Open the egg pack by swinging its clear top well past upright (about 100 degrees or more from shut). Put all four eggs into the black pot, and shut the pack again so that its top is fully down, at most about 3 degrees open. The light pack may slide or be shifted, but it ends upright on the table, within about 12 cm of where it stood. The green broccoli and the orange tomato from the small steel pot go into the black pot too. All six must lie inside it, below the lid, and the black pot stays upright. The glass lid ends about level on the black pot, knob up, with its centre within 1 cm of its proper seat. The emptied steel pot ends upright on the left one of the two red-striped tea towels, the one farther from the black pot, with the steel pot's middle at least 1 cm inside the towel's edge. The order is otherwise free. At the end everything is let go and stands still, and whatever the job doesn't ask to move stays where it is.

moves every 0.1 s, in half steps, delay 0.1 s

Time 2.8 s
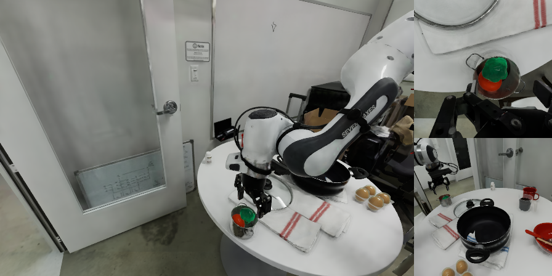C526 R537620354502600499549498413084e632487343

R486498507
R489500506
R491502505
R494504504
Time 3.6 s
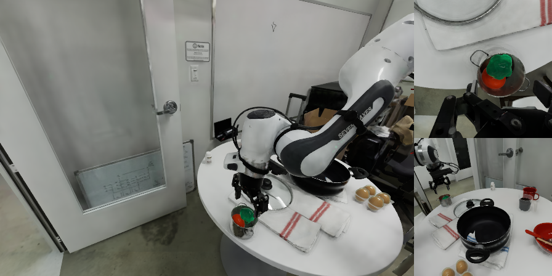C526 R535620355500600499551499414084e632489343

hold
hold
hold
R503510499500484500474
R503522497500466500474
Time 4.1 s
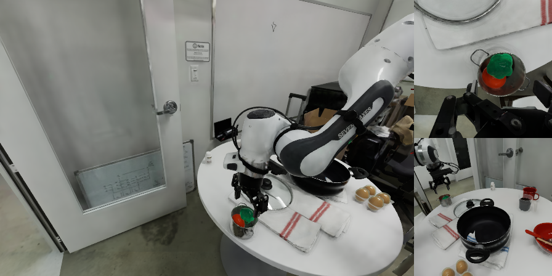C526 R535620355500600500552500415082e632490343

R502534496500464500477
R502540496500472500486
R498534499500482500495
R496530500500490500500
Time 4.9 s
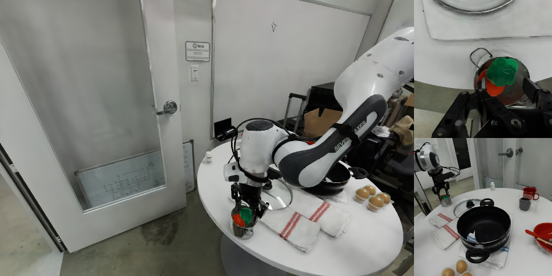C526 R536628354501600500567499426058e631496343

R497522503
R497516503
R497510503
R498506504
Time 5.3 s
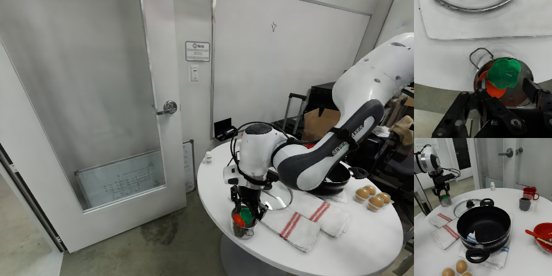C526 R536631354501600499567499426058e631498343

R498504504
R498504504
R498504504
R500504504502500501473
R500502504502500501473
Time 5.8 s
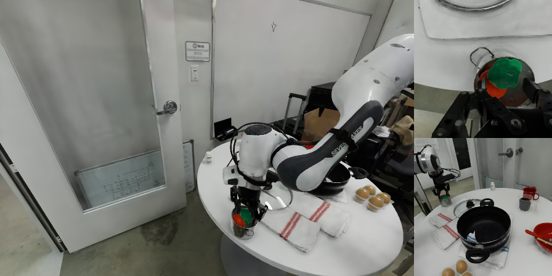C526 R536631354501600499567499426055e630498343

R498502504501500503476
R499502502499500502482
R501502503499500502482
R502502501500500500482
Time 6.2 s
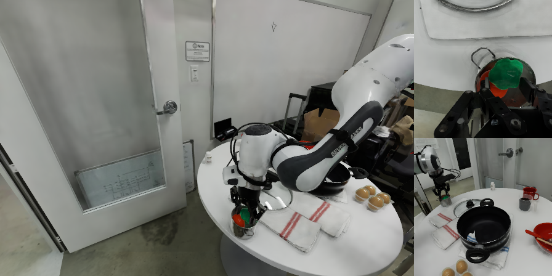C526 R535631354500600500567500426049e630498342

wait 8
R503488499
R505476498
R505462498
R505448498
R508430497
R509416495
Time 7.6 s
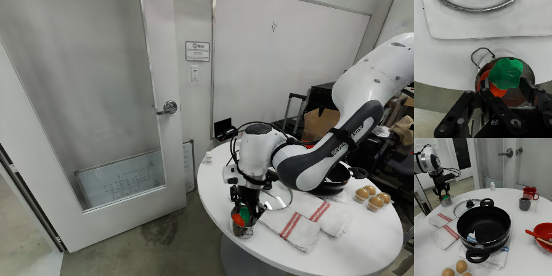C526 R535629355500600501567501426049e631496343

R515394495
R522380494
R551374508495500496490
R579374523495496496490
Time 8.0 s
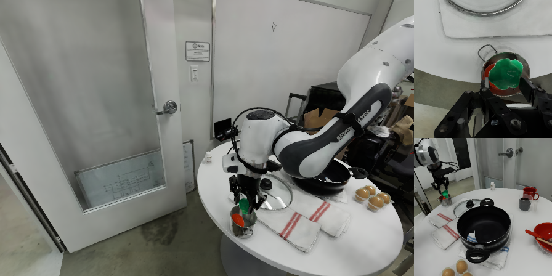C526 R534617357498600502567503426049e634487344

R601402534496494494490
R612430538496494494490
R609454530496494494490
R600466525495492496490
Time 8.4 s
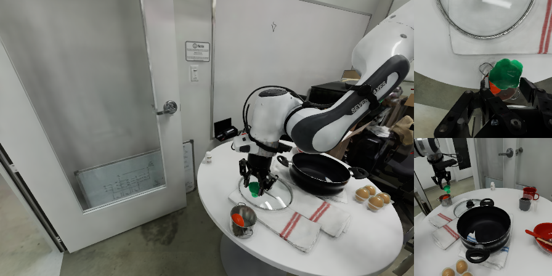C526 R547608367500600502569501427049e642477349

R592470523496492500490
R585470525496492500490
R583468529497492501490
R582468532499492502490
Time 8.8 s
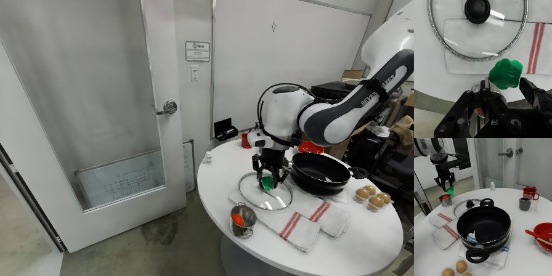C526 R561608375501600500571499429049e651472353

R578468531499492502490
R579468533499490502490
R580468536502490501490
R579468535502490501490
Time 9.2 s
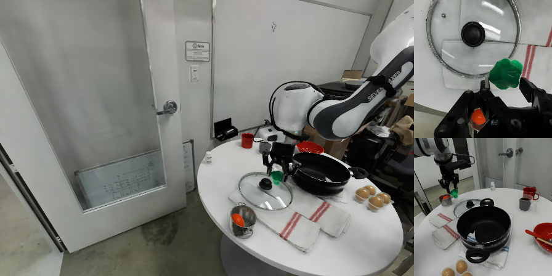C526 R571608382501600499572499431049e658469356

R579468535502490501490
R579470535501490503490
R577470534501490503490
R578470537501490503490
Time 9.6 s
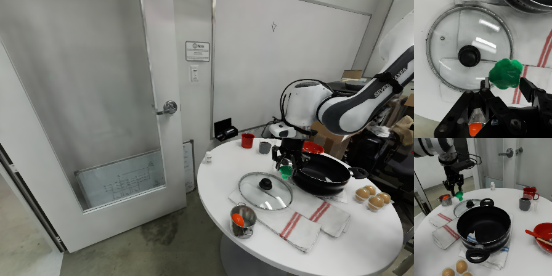C526 R583607390501600499574499433049e665466358

R578470537502490501490
R573470537502490501490
R571470536502490501490
R573470537502490501490
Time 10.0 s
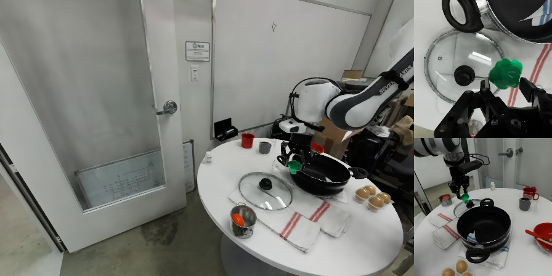C526 R596607398501600499576499435049e673465360

R571472536502492501490
R571472536501492503490
R573472539501490503490
R569472538501490503490
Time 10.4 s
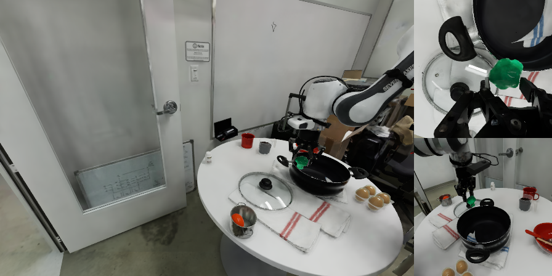C526 R608606406501600499578498437049e680464361

R569472538501490503490
R569472538501490503490
R565472536502490501490
R566472539502492501490
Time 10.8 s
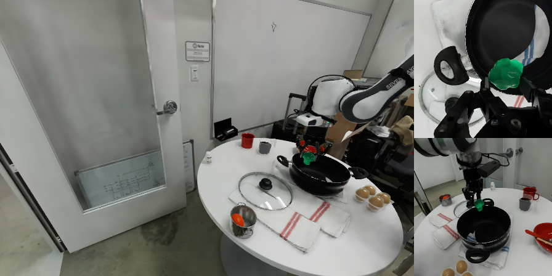C526 R621606415501600499580499440049e688463361

R565472540502492501490
R565472540501492503490
R566482545501490503490
R565490547501490503490
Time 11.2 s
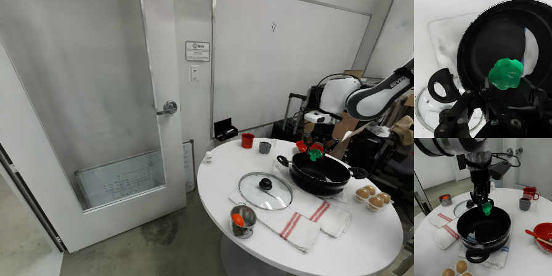C526 R632606421501600500582499442049e694463362

R557498546499490502490
R541528537499492502490
R527554529
R513570521
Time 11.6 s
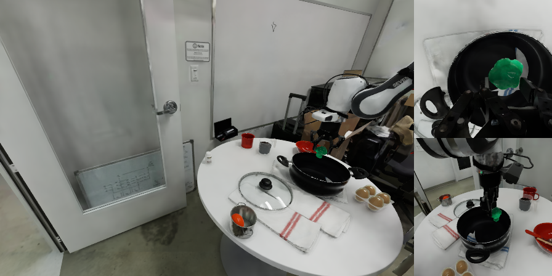C526 R642609427501600500583499445049e698466363

R497584516
R488584514
R481578514
R479560515
